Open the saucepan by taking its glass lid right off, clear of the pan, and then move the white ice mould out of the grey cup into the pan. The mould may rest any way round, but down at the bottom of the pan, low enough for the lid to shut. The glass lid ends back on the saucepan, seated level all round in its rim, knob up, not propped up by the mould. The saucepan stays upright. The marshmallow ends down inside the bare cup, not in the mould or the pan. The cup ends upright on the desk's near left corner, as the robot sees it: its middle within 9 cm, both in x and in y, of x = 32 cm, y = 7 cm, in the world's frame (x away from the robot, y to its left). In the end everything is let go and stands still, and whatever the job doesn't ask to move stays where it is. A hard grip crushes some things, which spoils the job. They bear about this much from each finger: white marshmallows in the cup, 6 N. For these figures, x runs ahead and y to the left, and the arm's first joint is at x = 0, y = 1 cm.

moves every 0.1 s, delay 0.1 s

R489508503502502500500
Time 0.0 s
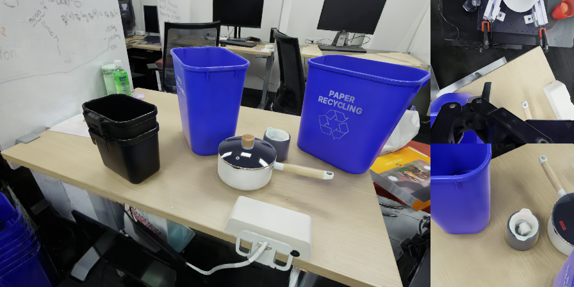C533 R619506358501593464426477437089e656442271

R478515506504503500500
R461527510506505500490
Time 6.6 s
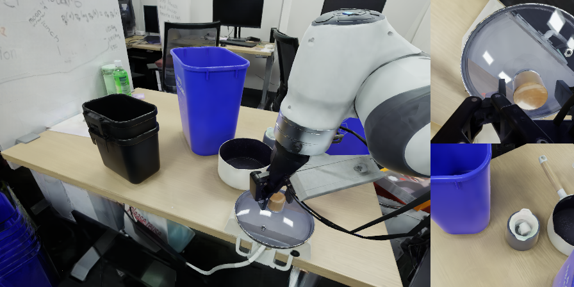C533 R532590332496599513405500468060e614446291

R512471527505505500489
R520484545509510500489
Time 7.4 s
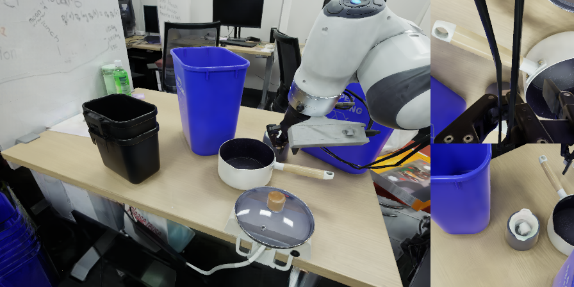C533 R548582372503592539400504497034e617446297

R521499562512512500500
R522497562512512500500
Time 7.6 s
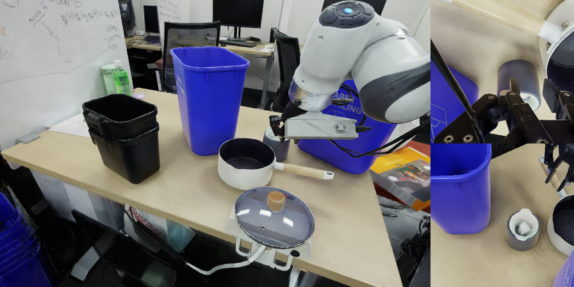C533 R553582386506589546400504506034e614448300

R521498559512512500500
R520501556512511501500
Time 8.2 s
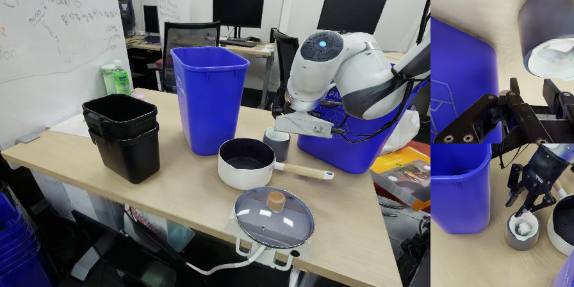C533 R563587411517579559403501526034e604457309

R500494500
R501498498
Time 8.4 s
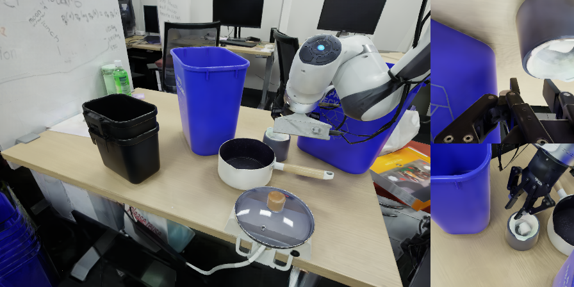C533 R562587412516579559403500526034e603458310

hold
hold
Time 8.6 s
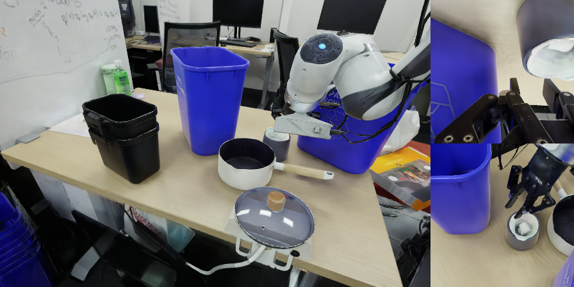C533 R562587412516579559403500526034e604457310

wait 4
R500511499
R499522498
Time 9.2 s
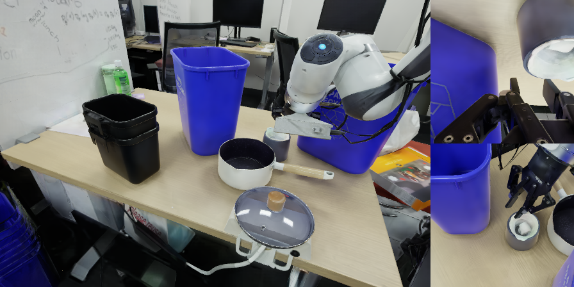C533 R563587412516579559403501526034e603458310

R499526499
R498519502
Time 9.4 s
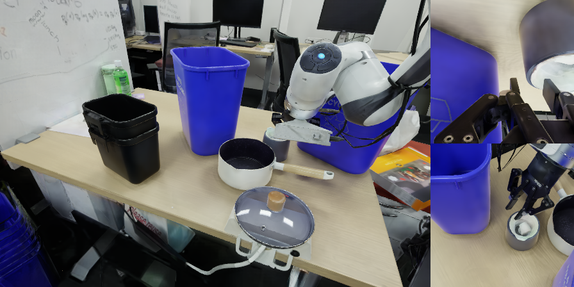C533 R563593411516579559403501526034e601460311

R499506502
hold
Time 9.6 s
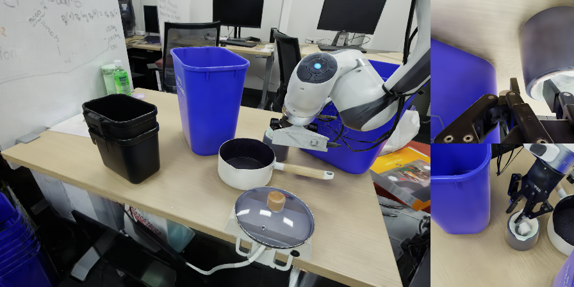C533 R563596411516579559403501526034e598462312

R499499501501500500466
R499500501501500500466
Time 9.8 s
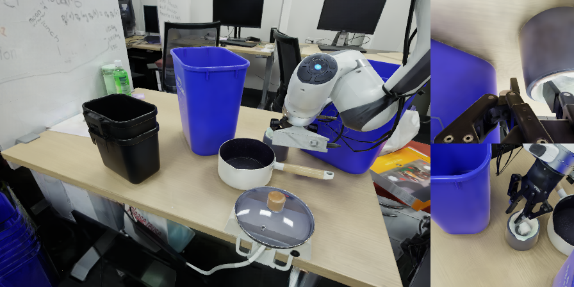C533 R563596411516579559403501525033e598462312

R499500501500501500468
R500501500500501500478
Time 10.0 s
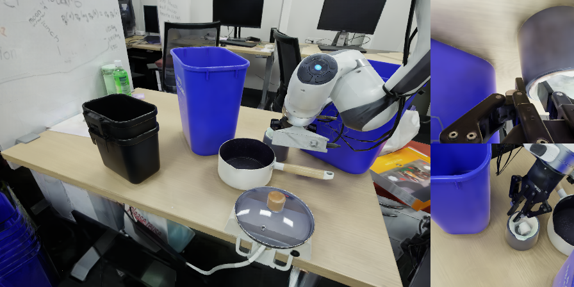C533 R562596411516579560403500526020e598462312

R500501500500500500483
R500501500500500500483
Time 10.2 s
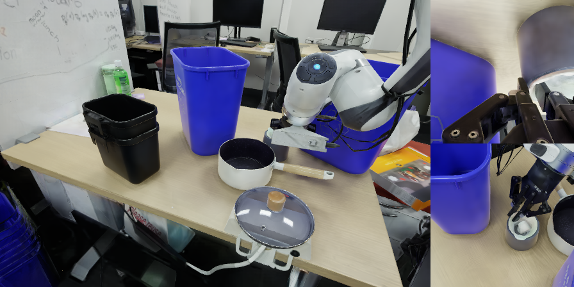C533 R562595411516579560403500526017e598462312

R500501500500500500484
hold
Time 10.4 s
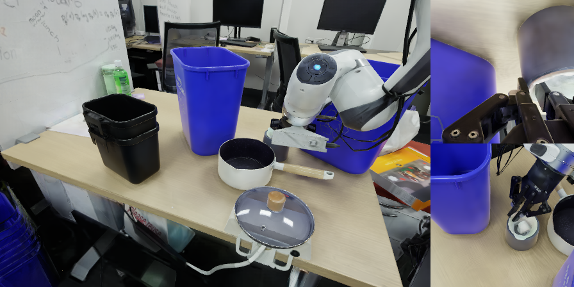C533 R562595411516579560403500526017e598462312

R500487500
R500473500
R503455494500501500490
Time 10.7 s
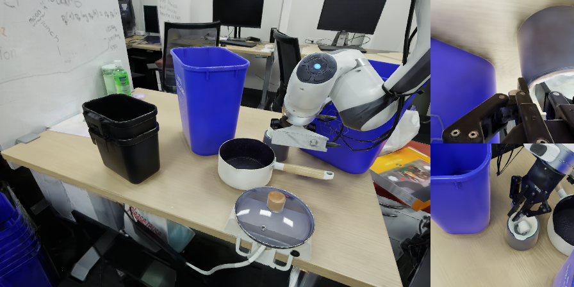C533 R562594411516579560403500526017e600461311

R507447488500502500490
R517458470500505500490
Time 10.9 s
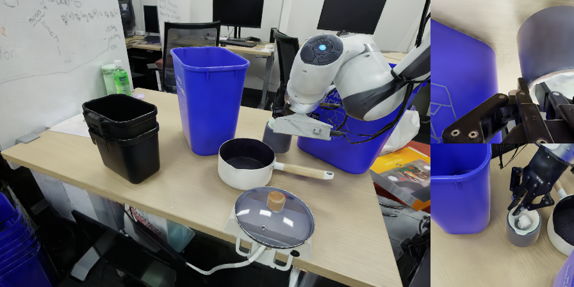C533 R563584410517579560404500527017e605456308

R524468458500508500490
R528479447500509500490
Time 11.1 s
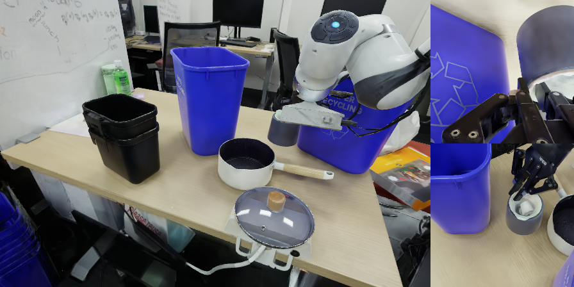C533 R567576404519579559405500531017e613450302

R528480448500509500490
R527482448500509500490
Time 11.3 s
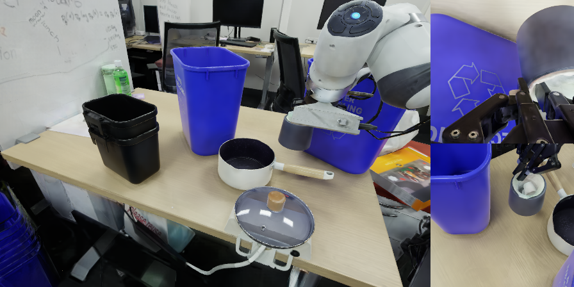C533 R572573393523579557407500537017e621445296

R526483447500508500490
R523483445501506500490
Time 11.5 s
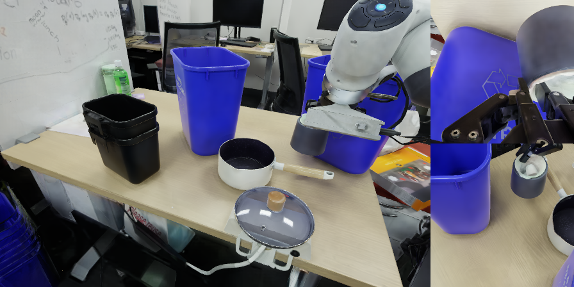C533 R578570382527579555410500543017e631442291

R524484444501506500490
R522487443500506500490
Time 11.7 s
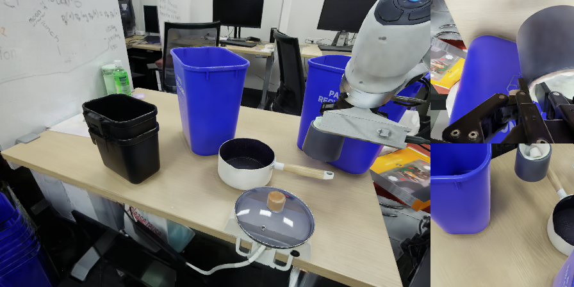C533 R583567371529579554412500547017e640441286

R520489444500505500490
R515500443500506500490
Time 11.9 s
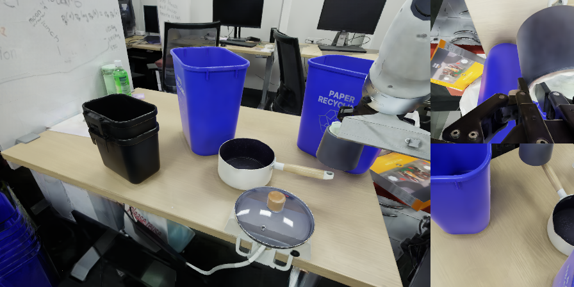C533 R587565359532579553414501551017e650441281

R513509443501507500490
R504524448501508500490
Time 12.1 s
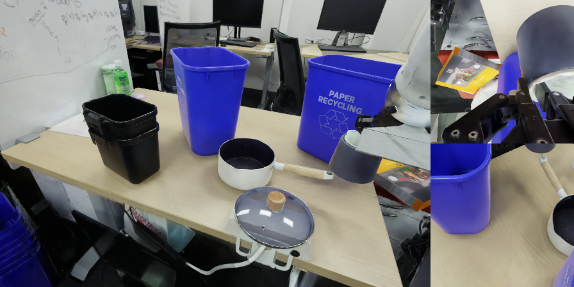C533 R590566347534579551416500555017e655441278

R498533454501509500490
R495538466500508500490
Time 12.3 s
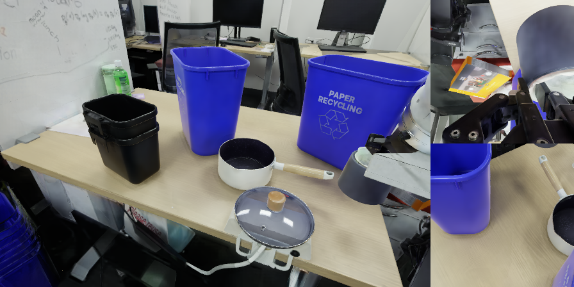C533 R591572336537579549420500560017e653441278

R494537474500506500490
R496533486500503501490
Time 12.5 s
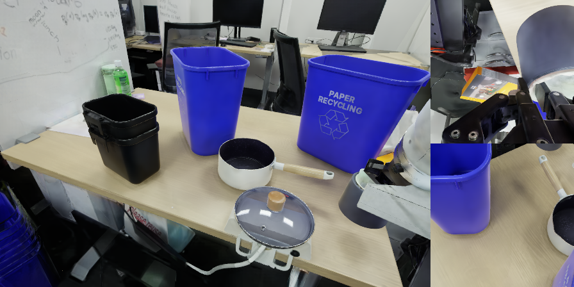C533 R590581329540579547423501564017e642440280

R498532493
R498525500
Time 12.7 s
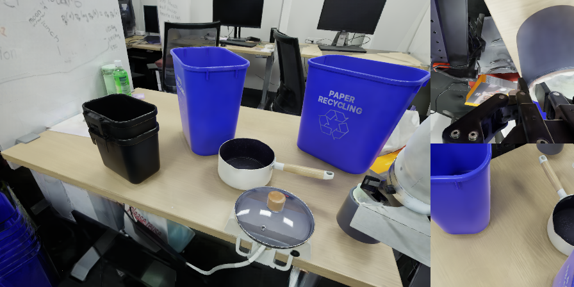C533 R590588326541579546424501565017e634441281

R498517502
R497508502
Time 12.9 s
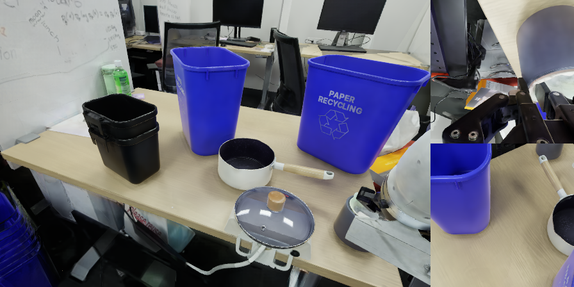C533 R590593326541579546424501566017e627442283

R499506501
R499503502501500500518
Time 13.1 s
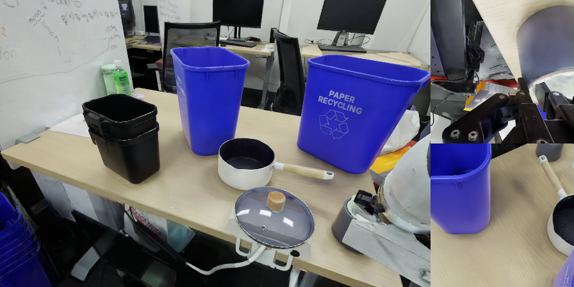C533 R590595326540579546424501565017e625442283

R499500502501500500518
R499500501500500500518
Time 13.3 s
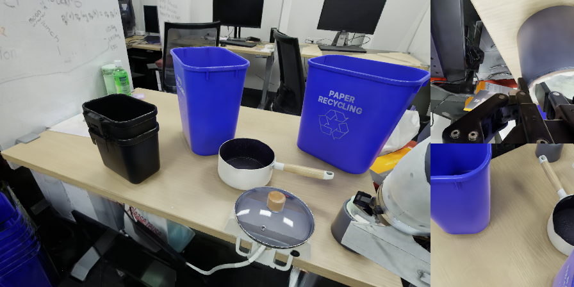C533 R590596326541579546424500566021e624443284

R500499500500500500510
hold
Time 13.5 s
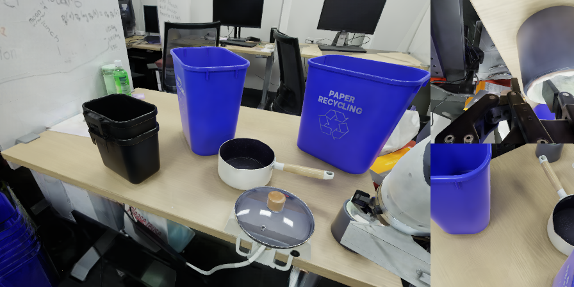C533 R590596326541579546424500566034e623443284

hold
hold
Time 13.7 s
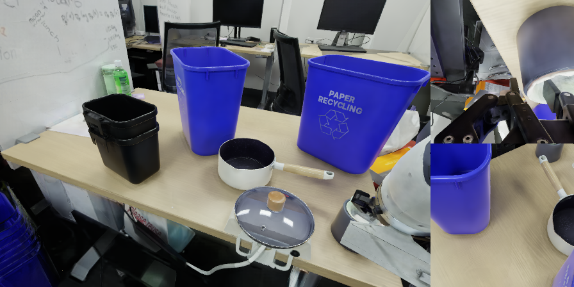C533 R590596326541579546424500566035e624442284

R499484501
R499469501501499499500
R493472508512492492528
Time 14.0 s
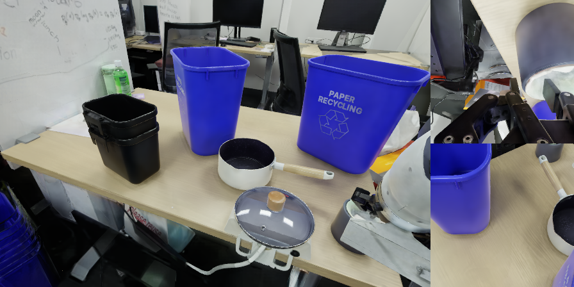C533 R589592327541579547424500565035e627442283

R489489513522486485529
R483506514523487485540
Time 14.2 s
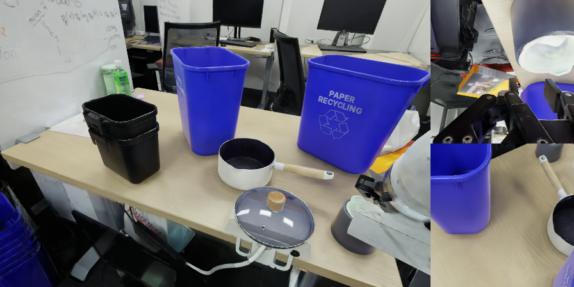C533 R588585329542570558419500559041e628442281

R483506515518490488536
R492497511509494495527
